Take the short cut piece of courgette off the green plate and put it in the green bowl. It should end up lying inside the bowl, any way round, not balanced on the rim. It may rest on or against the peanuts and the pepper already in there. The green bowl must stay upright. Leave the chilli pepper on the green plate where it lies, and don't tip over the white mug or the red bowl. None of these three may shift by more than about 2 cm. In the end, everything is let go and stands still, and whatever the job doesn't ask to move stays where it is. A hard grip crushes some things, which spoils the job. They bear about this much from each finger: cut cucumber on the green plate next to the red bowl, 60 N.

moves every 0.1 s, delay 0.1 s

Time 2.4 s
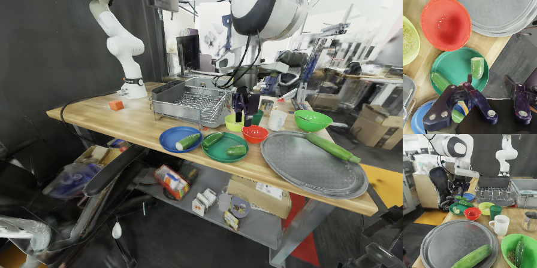C533 R538562349508596474519473406062e599434287

R486525504
R489511505
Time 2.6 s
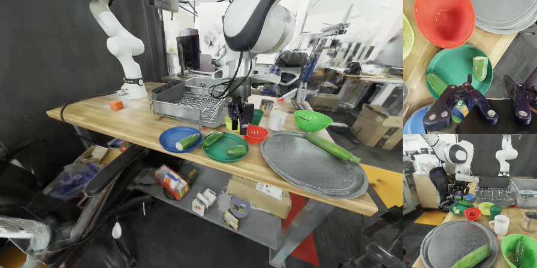C533 R537566348508596473519472406062e597437288

R491502505
R491498506
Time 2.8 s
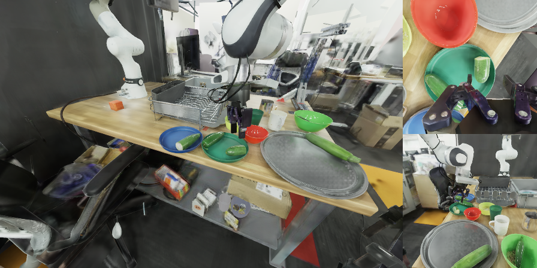C533 R537569348508596473519472406062e597438289

R491497505
R492498504
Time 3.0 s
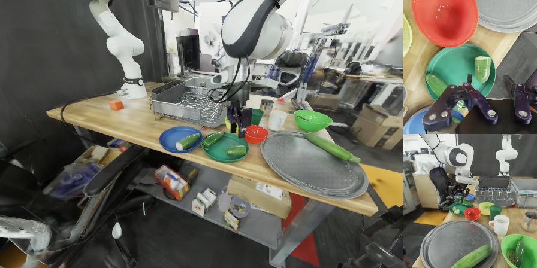C533 R537568349508596473519472406062e597438289

R493498504
R494499503
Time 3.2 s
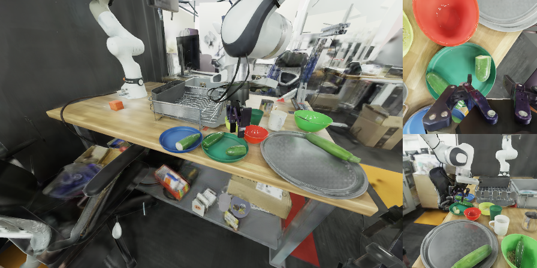C533 R536568349507596473520472406062e597438289

R496500503
R498501502
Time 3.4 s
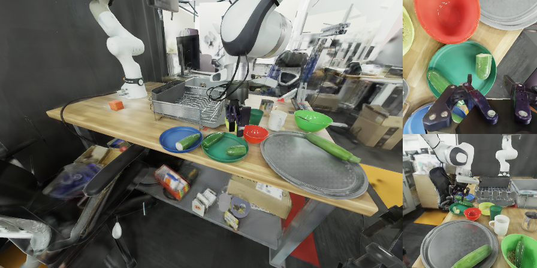C533 R535568349506596473520473406062e596439289

R499502501
hold
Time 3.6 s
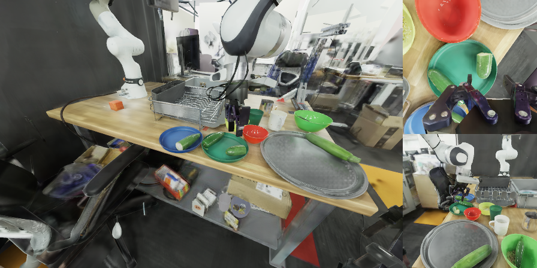C533 R535568350506596473520473406062e596439289

hold
hold
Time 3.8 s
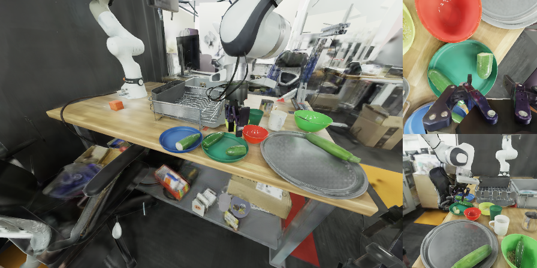C533 R535568350506596473520473406062e596439290

hold
hold
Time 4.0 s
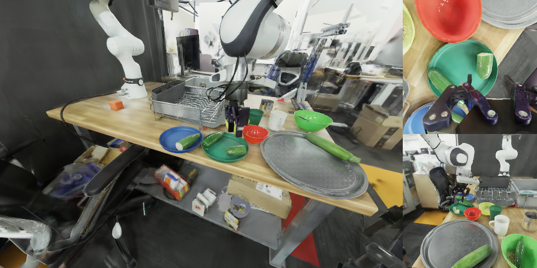C533 R535568350506596473520473406062e596439290

hold
R502504498
R502510497
R503521493
R504529490500501500500
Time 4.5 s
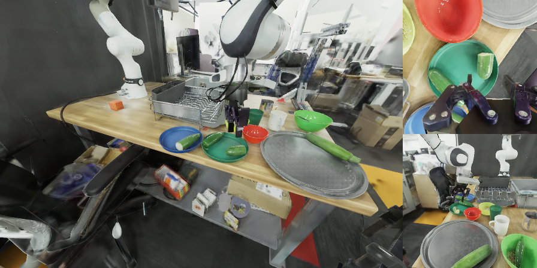C533 R535570350506596473520473406062e596440290

R505528489
R506527489
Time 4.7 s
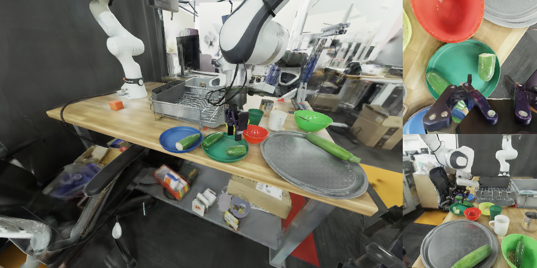C533 R535574348505596473520473406062e595441291

R506522490
R505518492
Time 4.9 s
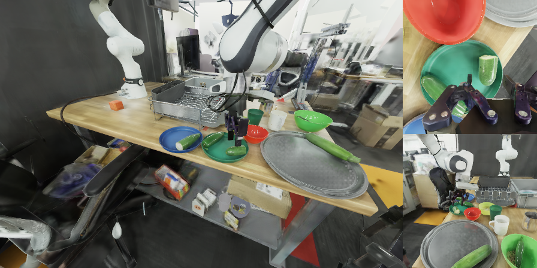C533 R535578347505596473519473406062e594443291

R504513493
R504510493
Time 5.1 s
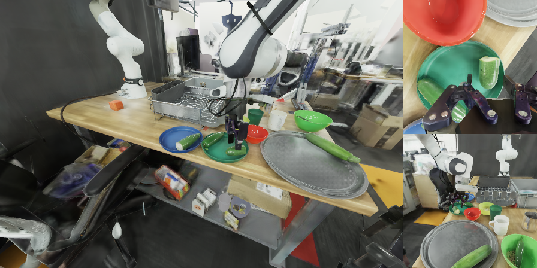C533 R535581347505596473519473406062e594444292

R504509493
R504509493
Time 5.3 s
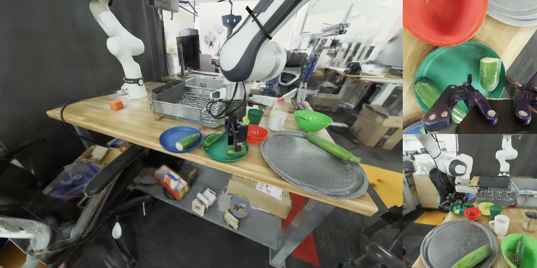C533 R535582347505596473519473406062e594444292

R504509493
R505509493
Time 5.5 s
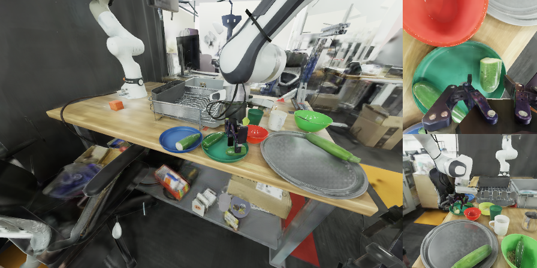C533 R535583346505596473519473406062e593445292

R505509494
R504506495
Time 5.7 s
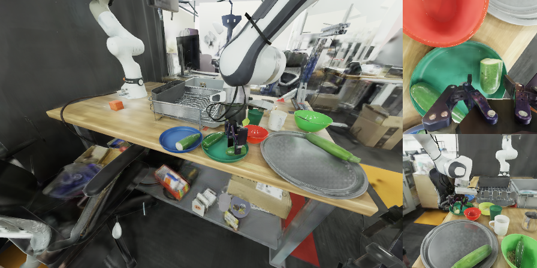C533 R536585346505596473519473406062e593446293

R504503495
R504501496
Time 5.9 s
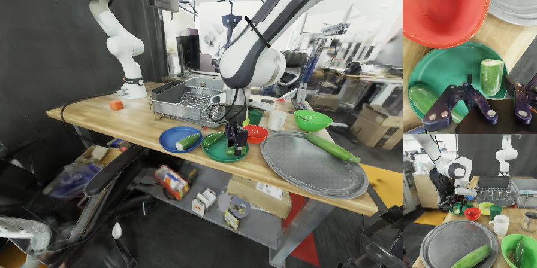C533 R536585346505596473519473406062e593446293

R503500496
R504500496
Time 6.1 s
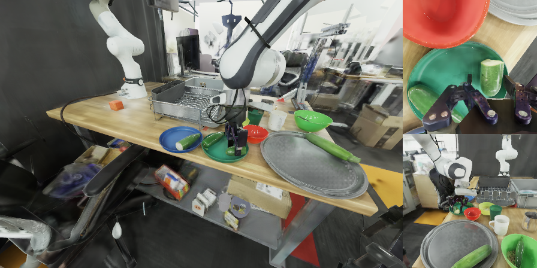C533 R536586345505596473519473406062e593446293

R504500496
R504500496
R503499496
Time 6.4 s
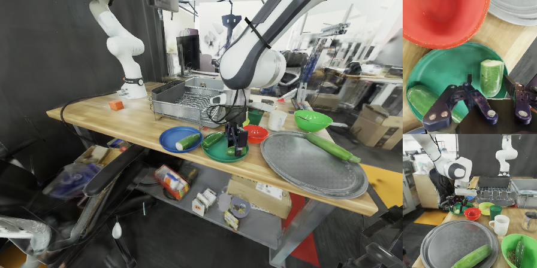C533 R536586345505596473519473406062e593446293

R502497497
R501496498
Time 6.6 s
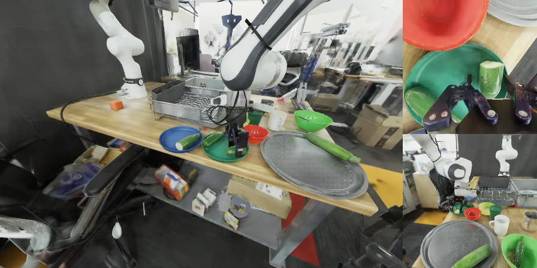C533 R536586345505596473519473406062e593446293

R501496499
R501496499
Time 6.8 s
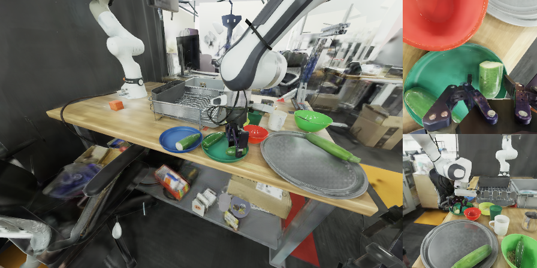C533 R536586345505596473519473406062e593446293

R501497500
hold
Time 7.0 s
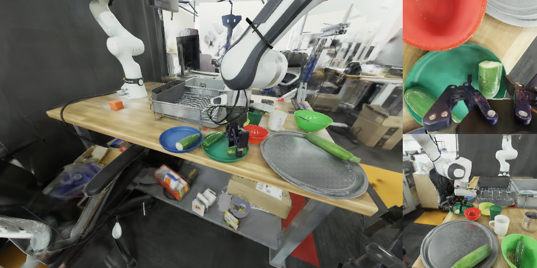C533 R536586344505596473519473406062e593445292

hold
hold
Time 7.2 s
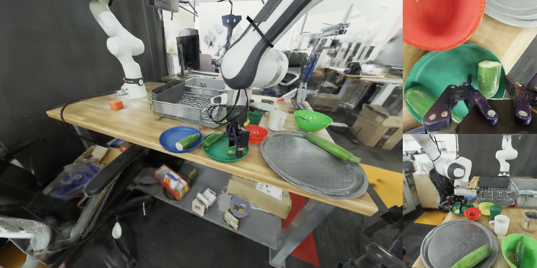C533 R537585345505596473519473406062e594445292

hold
hold
R499501500500501500460
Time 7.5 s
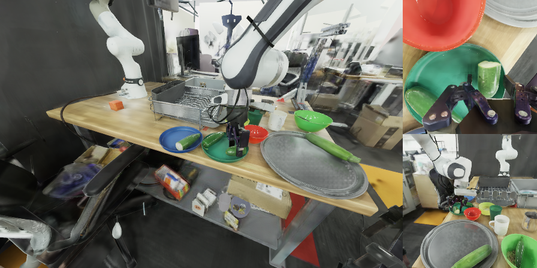C533 R537585344505596473519473406062e594445292

R499501500500501500460
R499501500500501500460
